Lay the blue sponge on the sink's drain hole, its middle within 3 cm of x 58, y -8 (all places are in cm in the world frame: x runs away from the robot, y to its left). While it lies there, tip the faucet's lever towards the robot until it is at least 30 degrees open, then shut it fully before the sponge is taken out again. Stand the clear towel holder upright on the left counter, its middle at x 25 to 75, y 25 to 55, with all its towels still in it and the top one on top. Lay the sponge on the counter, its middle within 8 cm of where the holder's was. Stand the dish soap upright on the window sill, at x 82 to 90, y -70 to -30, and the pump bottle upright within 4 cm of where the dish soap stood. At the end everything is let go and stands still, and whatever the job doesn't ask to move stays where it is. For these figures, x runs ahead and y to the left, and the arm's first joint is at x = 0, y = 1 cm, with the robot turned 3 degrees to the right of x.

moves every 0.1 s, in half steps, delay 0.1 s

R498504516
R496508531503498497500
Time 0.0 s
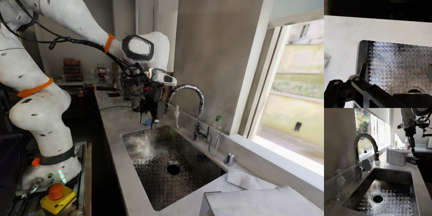C519 R488561362489595472446518582088e381463362

R491522575507496496500
R485534616512494492500
R481544652516494491500
R476550670517492489500
R476552676517492489500
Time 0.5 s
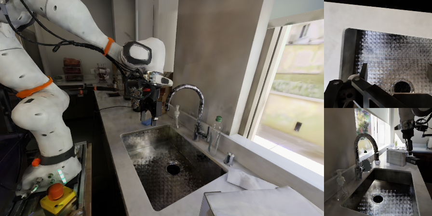C519 R486567383494597477442515580088e382463363

R476554676519492491500
R479554676517492492500
R482556676519492493500
R485556676517492495500
R486556678517492495500
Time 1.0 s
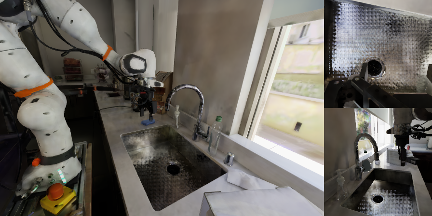C519 R481577417502599488436510576088e387462367

R487556679516492496500
R492554684517492498500
R494552687517494498500
R499554688517494498500
R497556690517494498500
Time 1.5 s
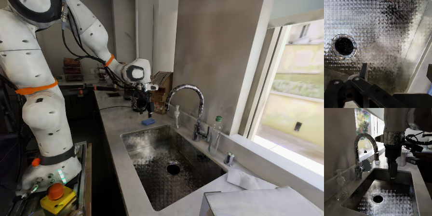C519 R477587449507600498430506572088e399463377

R497560692517494498500
R497560690519494496500
R497562687517492495500
R501556664514494492500
R503550643513496493500
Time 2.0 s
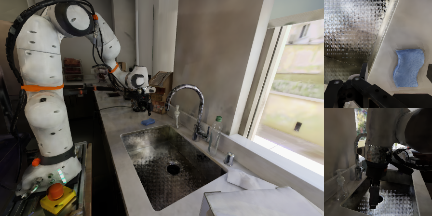C519 R473597482509599510426500567088e412468391

R507536606510498493500
R510524578507500496500
R513510548504500496500
R513502529
R514498517
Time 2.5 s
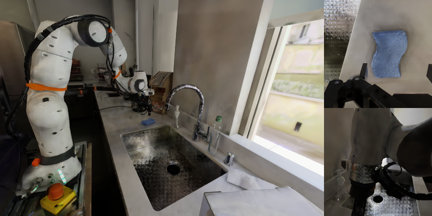C519 R472602495511598515425499566088e419474400

R511496512
R510496510
R510498507
R507498507
R505500506
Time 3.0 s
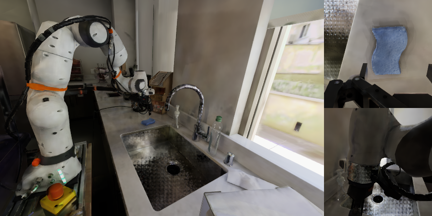C519 R473602496512598515425499566088e419474401

R504502504
R503502500
hold
hold
hold
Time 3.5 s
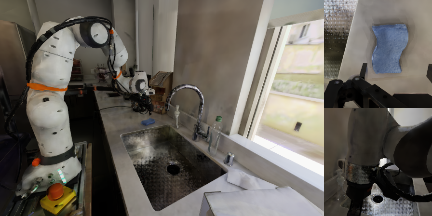C519 R474602497512598515425499567088e421475402

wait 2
R503512500499502501500
R506526503497502503500
R511556506494504505500
R517582509491506508500
R517592512493506507500
R517592515494504505500
R512574516
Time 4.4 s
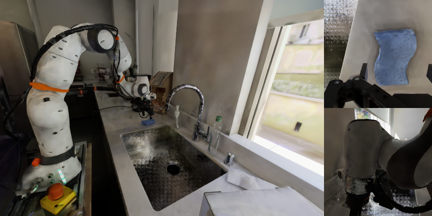C519 R476614497510599511427500569088e425480406

R509556516
R507530513
R504512510
R503500506
R503496503
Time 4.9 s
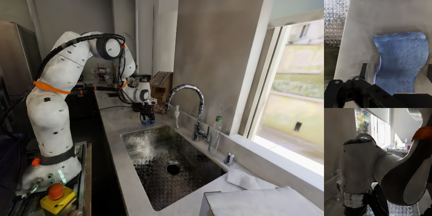C519 R477622498509599510427499569088e429485411

R501498501500500500460
R500500497500500500460
R500502497500500500460
R500502497500500500460
R497502497500500500460
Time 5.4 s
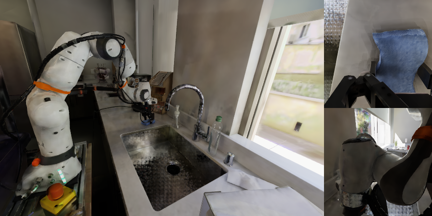C519 R477621499509599511428499569057e429485411

R497502497500500500460
R497502497499500501460
R497502497499500501460
R497502497499500501460
R497502497
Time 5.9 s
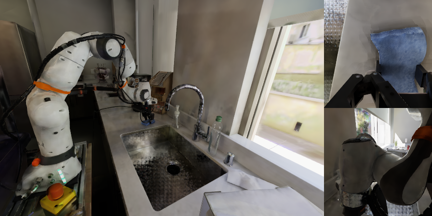C519 R477621499509599511428499569051e428484411

R497502497
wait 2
R496488496
R496476496
R493452493
R492428491
R490424493
R489428491
R489450488
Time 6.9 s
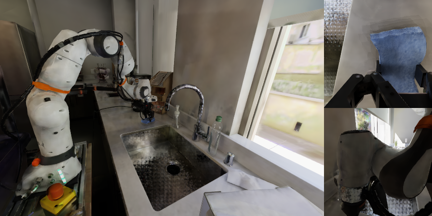C519 R477614499510599509428501569051e427482409

R489468488
R489482488
R490486490
R490486490
R490486493
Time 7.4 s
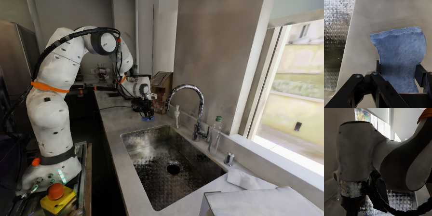C519 R477612498510599509428501570051e425480407

R493486493
R495488494
R496492496
R499496499
hold
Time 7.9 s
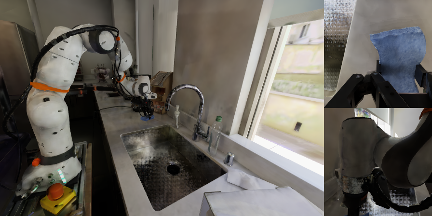C519 R476610497509599510428499569051e425479406

hold
R501504501
R501504501
R501504501
R503502503
R503502503
R503502503
R503502503
R505502487503502497490
R508502473503504497490
R513502430511510495490
R519498392517516492490
R520500349522522488490
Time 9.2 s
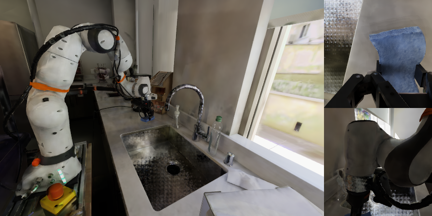C519 R478612491509599513430497572051e424477402

R518500321523524487490
R511514311525526485490
R504526312525526485490
R515546326520524486490
R529564344516522488490
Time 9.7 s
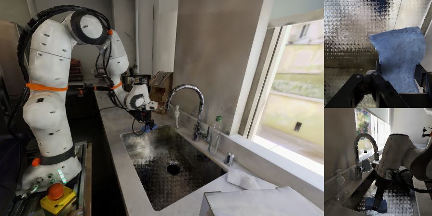C519 R483617462519596523442492581051e424473393

R562576370509518492490
R588588392503514494490
R616598413497510497490
R635604428494508500490
R649606439492506500490
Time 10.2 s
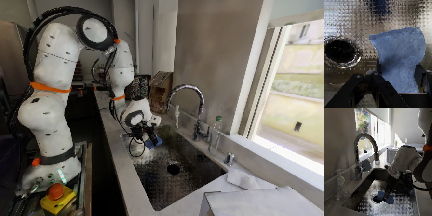C519 R497632433524595521454493588050e437480390

R657610445490504501490
R650610449489504502490
R643608453487502504490
R614602467491500503490
R588598480493498501490
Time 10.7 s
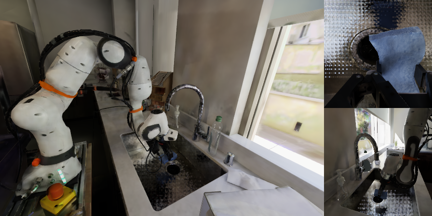C519 R521649421523597513459498591050e453495389

R558588495
R538582503
R527566505
R521554505
R520534503
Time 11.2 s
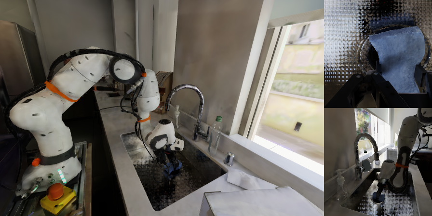C519 R526662420521597511459498591050e461507389

R518520505
R515510505499496496490
R515506505499496496490
R513506505499496496530
R511506503499496496530
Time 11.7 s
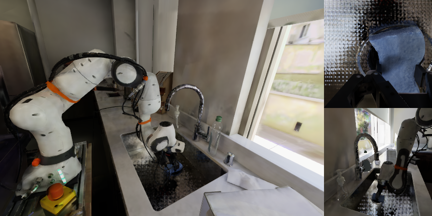C519 R528664420521597511459498591050e462510389

R508508503499498496530
R506506503500498497522
R504504504500500497513
R501502504
hold
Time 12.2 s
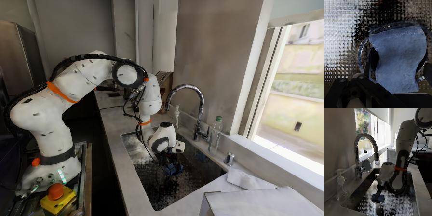C519 R529665420522597511457500590080e463511390

hold
hold
hold
hold
hold
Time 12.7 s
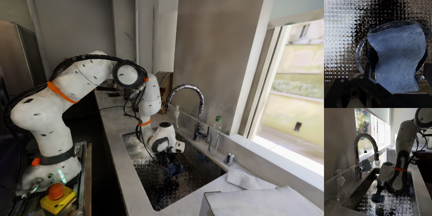C519 R529665420523597511458500591080e462509390

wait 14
R494482497
R490468495
R489426491
R486390485501502499500
R504352477505504490500
R515328472506508486500
R528316468509510480507
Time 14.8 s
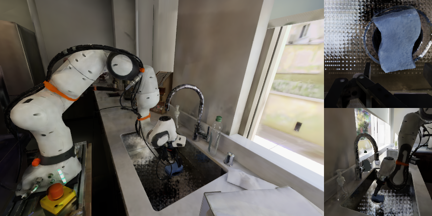C519 R533648419529595512459501591080e456499387

R534316468509510478507
R541320470511510476506
R546326470511510473500
R552330470512512472500
R555334471512512472500
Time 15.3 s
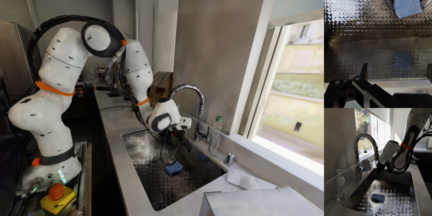C519 R545614414547587516465501594087e444483381

R555336471512512469500
R557336471512512469500
R556340472512512469500
R556344472512512472500
R549364473509510475500
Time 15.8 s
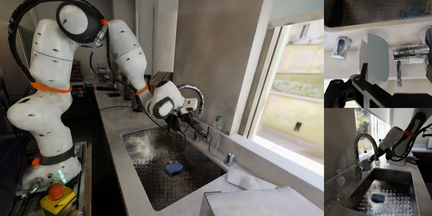C519 R557583410565574519471501596087e433474376

R545382477509508478500
R537416484508506485500
R530442488506506489500
R520470495504504493500
R514486500
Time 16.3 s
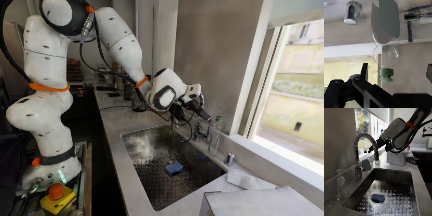C519 R563567406573566519474500597087e428471374

R511494500
R511496500
R510496499
R511498500
R508498503
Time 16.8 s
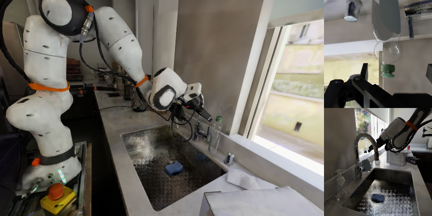C519 R563566406573565519476499597087e428471374

R507500504
R504504504
R504504502
R504506502
R503504500
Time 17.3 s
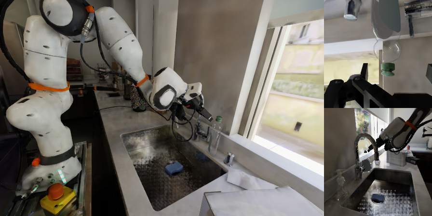C519 R564566406574565519476499597087e428471374

hold
hold
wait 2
R508508500
R517518501
R541540503
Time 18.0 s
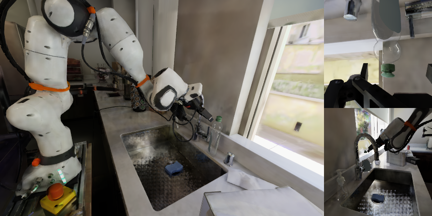C519 R565567407573565519475499597087e430473375

R561560506
R575566509
R580564512
R579552514
R577540515
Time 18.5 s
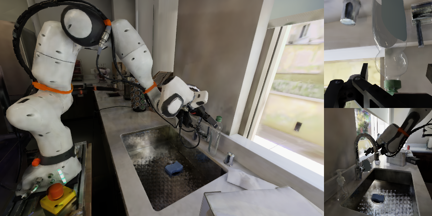C519 R573576408573566519476499597087e439478376

R565528513
R552520511
R535512505
R521504502
R510500499
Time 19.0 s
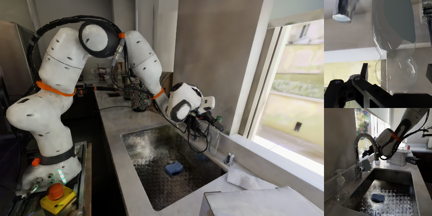C519 R583581410574565519475499597087e447485378

R506498497
R502500496499500501460
R500500497499500501460
R500502497499500501460
R499502499499500501460
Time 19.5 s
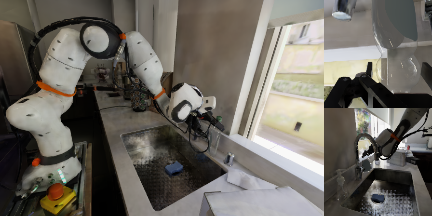C519 R584581410574565519475499597065e448486378

R499502499499500501460
R499502499499500501460
R499502499499500501460
R499502499499500501460
hold
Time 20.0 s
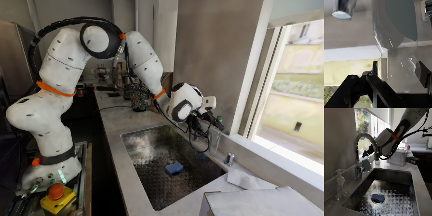C519 R584581410574565519475500597060e448486378

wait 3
R497492500
R497480500
R497458500
R497436500
R497428500
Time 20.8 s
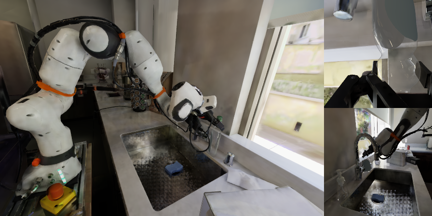C519 R584580410573566518475500597060e447485378

R496430498
R494448500
R494466500
R493480501
R493484501
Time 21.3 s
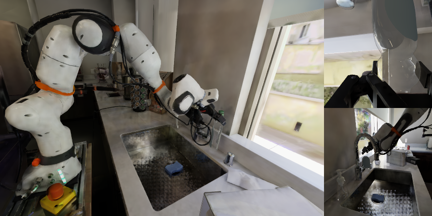C519 R584573410573566518476500597060e444482376

R493484501
R493484501
R494484500
R494486500
R493492498
R493498498
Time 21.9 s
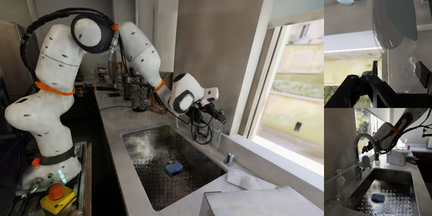C519 R584571410573565518475501597060e444482376

R494500500
hold
hold
hold
hold
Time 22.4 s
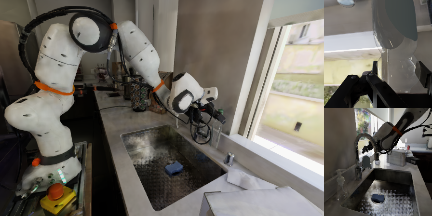C519 R583571410573565519475500597060e443481376

hold
hold
hold
R503492494
R505484487500502500490
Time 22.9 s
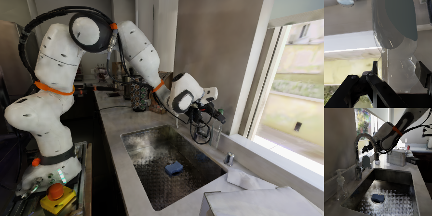C519 R583571410573565519475500597060e443481375

R511458468500508500490
R514434451500512500490
R533406430500518503490
R549386412498522504490
R583386416498520504490
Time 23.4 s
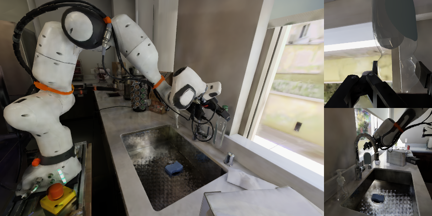C519 R587559400575564514482500598060e441479373

R607396427500520503490
R632426453503514503490
R649454472503512503490
R661492496503506503490
R668518509
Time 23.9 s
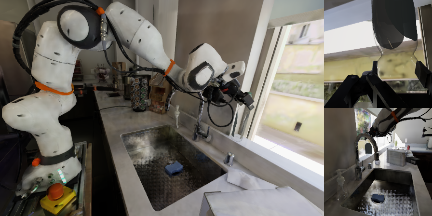C519 R602542388576565505493500600060e443481370

R651548520501500501490
R632564524
R600570524
R573568525
R547554524
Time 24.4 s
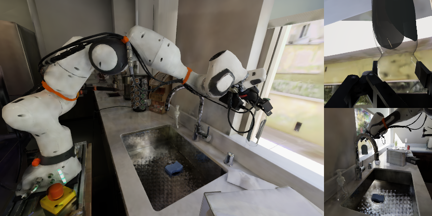C519 R622551387575565504496499600060e459498371

R532542522
R523522522
R519512520
R516506520
R515508519
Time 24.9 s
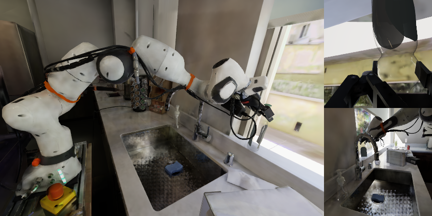C519 R624555388575566504496499600060e462504372

R514510520499496499526
R512510516499498499526
R510506510499498499526
R507506504500500500519
R503504497499500501511
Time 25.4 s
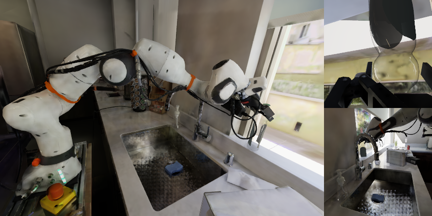C519 R626556391576565505494499600084e463506373

R500500494
R497500494
R496500498
R494500500
R496500501
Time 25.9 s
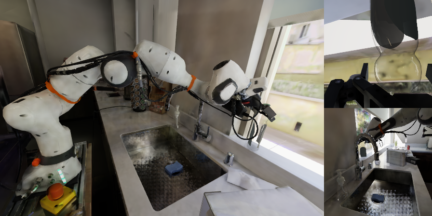C519 R626556390576565504494500600086e464507373

R496500501
hold
hold
hold
hold
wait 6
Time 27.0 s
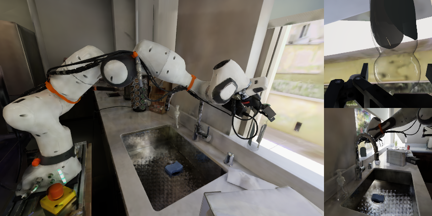C519 R626556390576565504494500600086e463506373

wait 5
R483498499
R468492498
R435478495
R407464494500500500500
R370458496491498511500
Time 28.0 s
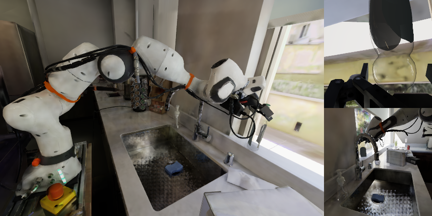C519 R621554391575566505493500600086e459499373

R342454498484494524500
R324454506471484533500
R317458510462476541500
R331470519461458537460
R348482525462442530460
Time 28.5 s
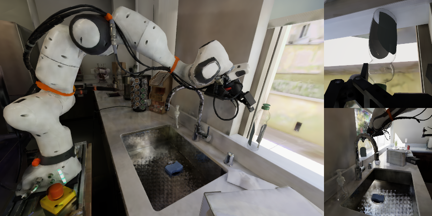C519 R594546393560580500482513597084e442481373

R375498527470428523460
R396510527475422518460
R419518524481418512468
R434520526484416509478
R454530533486414502487
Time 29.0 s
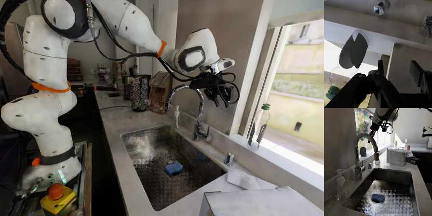C519 R573548400545588512436522574036e430472371

R469536537487412498500
R486548541490412493500
R502558542493412490500
R520572544498414486500
R535582546502414484500
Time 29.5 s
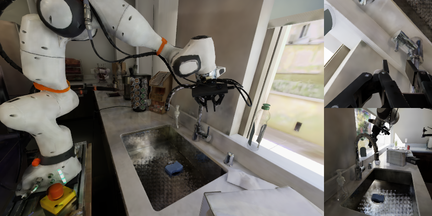C519 R565558408533590528407527525032e431473369

R548588548506418483500
R561586547509420483500
R569572545513432485500
R574560538515444486500
R570538528514460489500
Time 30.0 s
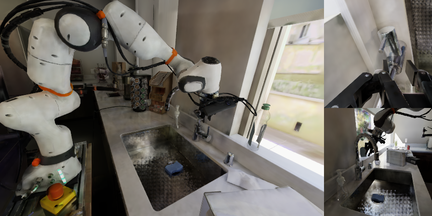C519 R567576417520588542408532478032e442480365

R565522519513472490500
R556504510512484492500
R549492503509494492500
R544486497507498493500
R538486494506500495500
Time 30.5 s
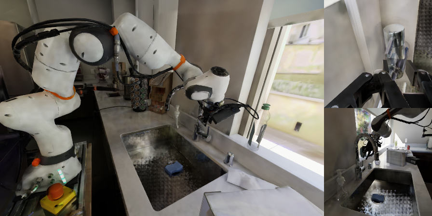C519 R570581420517587547412534468032e449487363

R536488494507500496500
R534490493507500496500
R531492492506502497500
R526496495
R516498499
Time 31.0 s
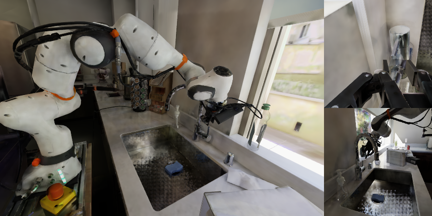C519 R574579419518585549412536470032e451488362

R506498503
R498498504
R496498501
R496498498
R496500498
